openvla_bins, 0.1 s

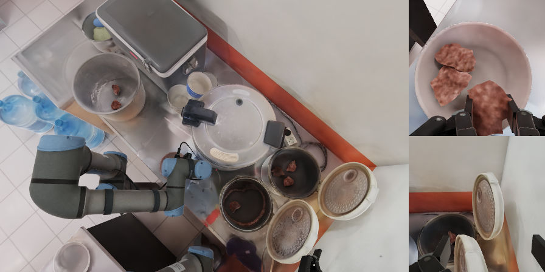R 358 356 593, 62 -45 64, 69 70 -18, 87. L -124 156 1131, -40 6 92, 23 -96 16, 37. Camera 1225, 0 -22 -98

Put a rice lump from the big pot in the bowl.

128 128 128 128 128 128 254 128 128 127 128 128 128 106
